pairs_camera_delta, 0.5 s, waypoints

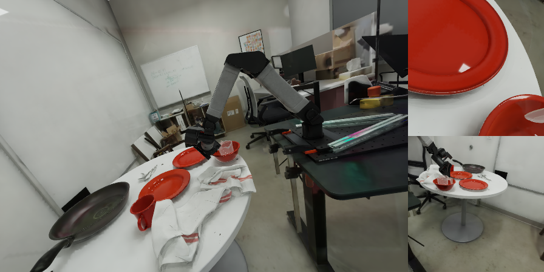R 47 97 746, -1 32 95, 66 -71 25, 44. Camera 391, -30 -90 -30

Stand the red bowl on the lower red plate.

position x=+12 y=+16 z=+10 rotation rx=-1.1 ry=+1.1 rz=-2.6 grip=-1
